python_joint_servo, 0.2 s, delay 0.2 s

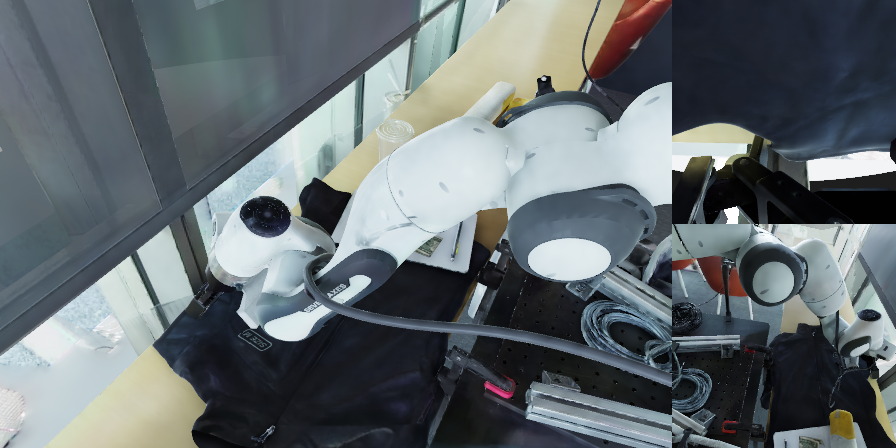R joints 22 80 -9 -61 -4 170 22, 812 222 12, 50 3 -86, -7 100 0, 88. Camera 298 551 747, 40 -60 -69, -83 -55 0
arm.servo_j([0.377, 1.396, -0.160, -1.059, -0.064, 2.962, 0.377])
arm.gripper.move(0.088)

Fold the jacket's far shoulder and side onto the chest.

arm.servo_j([0.381, 1.402, -0.164, -1.051, -0.063, 2.953, 0.383])
